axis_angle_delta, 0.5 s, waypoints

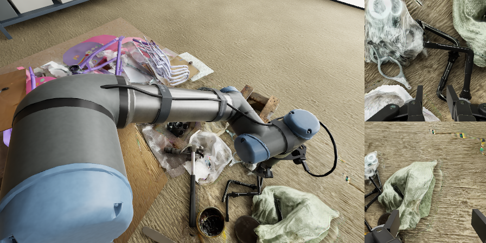R 373 -360 424, 47 0 -88, 0 -100 0, 88. L 498 -51 136, -1 0 -100, -68 -73 0, 31. Camera 135 -7 779, 40 39 -83, 71 -71 1

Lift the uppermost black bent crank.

right position: 0.0 0.0 0.0
left position: -6.1 -4.7 -3.6; rotation: 0.01 -0.41 -0.91 0.7; gripper: 3.2
